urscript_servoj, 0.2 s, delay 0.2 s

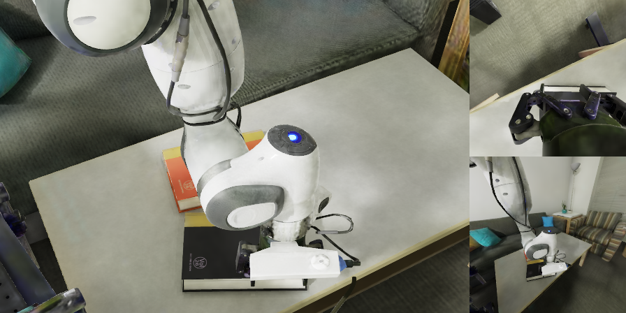R joints -13 72 -3 -99 6 170 -75, 520 -176 81, -4 -5 -100, -80 60 0, 88. Camera 122 -556 974, 43 55 -72, 79 -62 0
servoj([-0.2276, 1.2506, -0.0550, -1.7241, 0.1080, 2.9642, -1.3024])
rq_move(0)

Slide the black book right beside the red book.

servoj([-0.2312, 1.4328, -0.0504, -1.5350, 0.0955, 2.9624, -1.2862])
